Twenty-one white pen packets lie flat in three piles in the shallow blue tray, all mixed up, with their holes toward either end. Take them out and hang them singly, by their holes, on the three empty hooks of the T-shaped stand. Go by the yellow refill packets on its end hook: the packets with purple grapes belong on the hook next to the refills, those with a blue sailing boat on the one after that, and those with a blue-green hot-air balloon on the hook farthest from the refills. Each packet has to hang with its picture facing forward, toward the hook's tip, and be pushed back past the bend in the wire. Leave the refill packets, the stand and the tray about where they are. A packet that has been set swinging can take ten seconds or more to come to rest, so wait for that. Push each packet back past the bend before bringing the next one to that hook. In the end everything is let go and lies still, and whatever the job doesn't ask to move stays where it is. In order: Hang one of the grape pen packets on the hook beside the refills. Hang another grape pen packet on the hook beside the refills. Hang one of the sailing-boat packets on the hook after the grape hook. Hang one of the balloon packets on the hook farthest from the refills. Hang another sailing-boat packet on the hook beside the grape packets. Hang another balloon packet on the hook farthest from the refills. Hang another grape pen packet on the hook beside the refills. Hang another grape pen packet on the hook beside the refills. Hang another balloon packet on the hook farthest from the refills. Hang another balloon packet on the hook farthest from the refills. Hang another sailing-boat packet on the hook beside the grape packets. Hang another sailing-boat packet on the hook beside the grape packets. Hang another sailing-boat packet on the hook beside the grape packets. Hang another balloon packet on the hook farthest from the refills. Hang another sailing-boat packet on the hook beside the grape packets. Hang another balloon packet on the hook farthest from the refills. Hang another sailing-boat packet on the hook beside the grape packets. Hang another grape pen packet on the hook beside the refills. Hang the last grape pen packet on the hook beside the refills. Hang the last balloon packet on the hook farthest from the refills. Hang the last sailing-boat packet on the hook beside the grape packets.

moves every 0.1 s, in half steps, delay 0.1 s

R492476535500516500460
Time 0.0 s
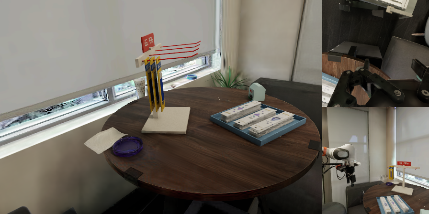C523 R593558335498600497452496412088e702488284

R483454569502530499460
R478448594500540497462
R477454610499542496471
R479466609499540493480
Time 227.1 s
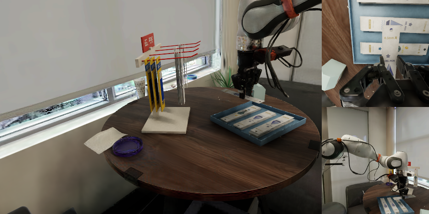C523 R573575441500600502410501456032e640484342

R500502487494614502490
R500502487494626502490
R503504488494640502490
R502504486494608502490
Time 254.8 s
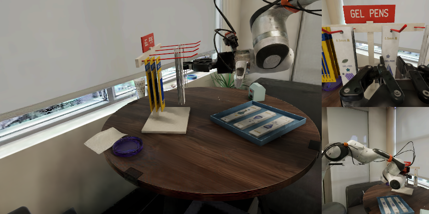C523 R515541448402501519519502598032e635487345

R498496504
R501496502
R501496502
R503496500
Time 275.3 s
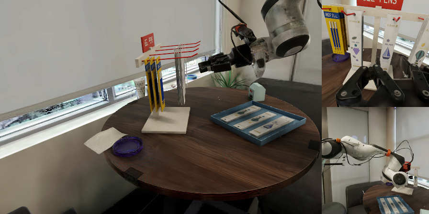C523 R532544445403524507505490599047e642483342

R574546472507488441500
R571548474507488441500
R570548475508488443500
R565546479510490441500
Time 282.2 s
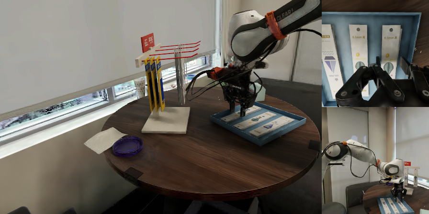C523 R565589434500600500450500586047e632486341

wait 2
R500500500498500501460
R500500500498500501460
R500500500500498500460
R500500500500498500465
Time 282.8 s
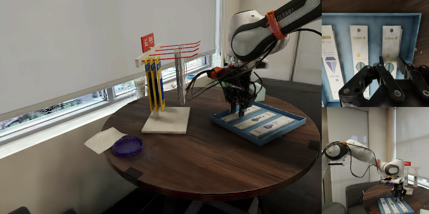C523 R565589433500600499450500587034e633486341

R500500500500498500468
R500500500500498500468
R500470500500498500468
R500440500
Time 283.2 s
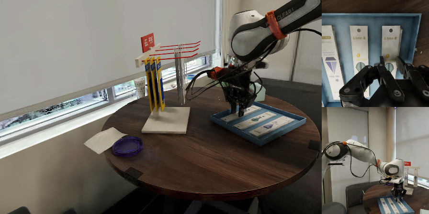C523 R564589433499600499450500587032e633486341

R499416506497506512490
R499402511493514526490
R499402521490520539490
R501408527488522543490
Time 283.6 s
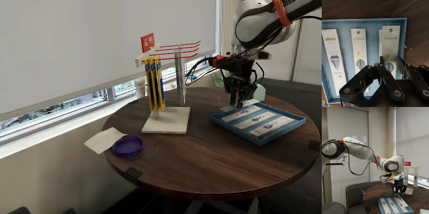C523 R563577435487599499456495589032e638483339

R499416534488522546490
R493424539489522547490
R486430544490522546490
R481432551492524547490
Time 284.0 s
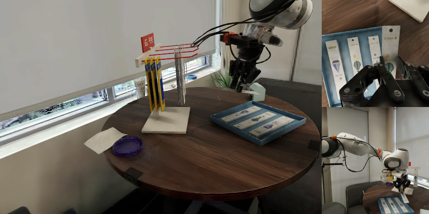C523 R563564440462592496469491595032e644481338

R478434556493524546490
R475434558493524546490
R472434561493524546490
R468434563493524546490
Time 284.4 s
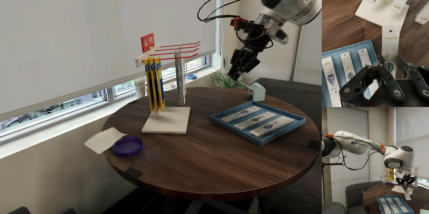C523 R561555447442581498483490598032e647481339

R464438567493524546490
R458440569493524546490
R449446571493524546490
R443454573493524546490
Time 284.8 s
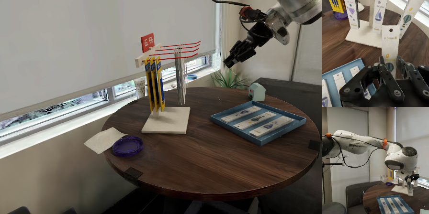C523 R557544454423564504499492600032e648481340

R443470563494520541490
R448484554495516532490
R455492543497514525490
R462494535498510520490
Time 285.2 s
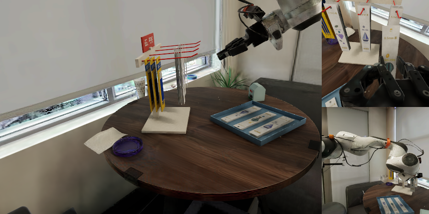C523 R551538461412546511511497599032e647482343

R470496529498508514490
R471498525500506513490
R470500524499506511490
R469502522500504510490
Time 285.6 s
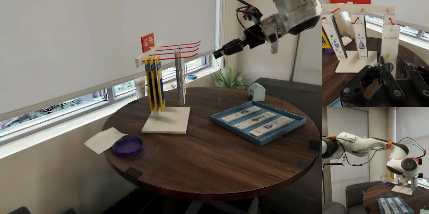C523 R548537463409538515516500599032e646483344

R471504521500504510490
R475506520502502506490
R481506518
R485506517
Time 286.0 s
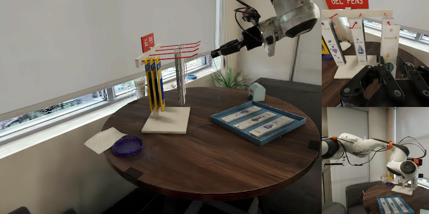C523 R546537463407534517518501598032e645483344

R485504517
R487504516
R485504517
R487504516
R490504513
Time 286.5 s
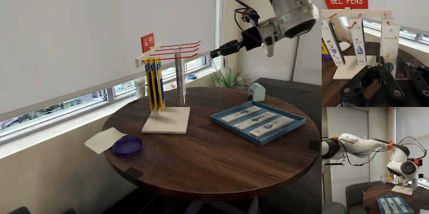C523 R545537464407534517519501598032e644484345

R492502509
R497500505
hold
R502498499
